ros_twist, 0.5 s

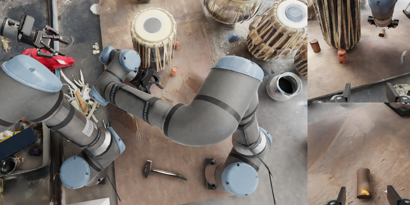R 360 -2 82, -29 -68 -67, -92 40 -1, 64. L 515 420 214, -7 -82 -57, -100 9 0, 56. Camera 74 0 989, 26 2 -97, 3 -100 -1

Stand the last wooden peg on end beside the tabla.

right_twist: {linear: {x: -0.029, y: -0.067, z: -0.100}, angular: {x: 0.00, y: 0.02, z: -0.01}}
right_gripper: {position: 0.064}
left_twist: {linear: {x: 0.000, y: 0.000, z: 0.000}, angular: {x: 0.00, y: 0.00, z: 0.00}}
left_gripper: {position: 0.057}
